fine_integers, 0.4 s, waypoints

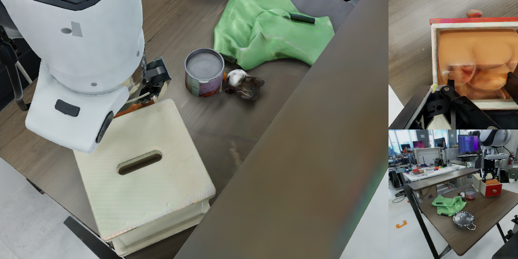R 668 -94 93, -23 10 -97, 40 91 0, 64. Camera 923 -218 562, -30 33 -89, 74 68 0
66776,-9427,9276,-5966,-28305,-790,6443

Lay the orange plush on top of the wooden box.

65824,-9166,9711,-6338,-30096,-232,6385
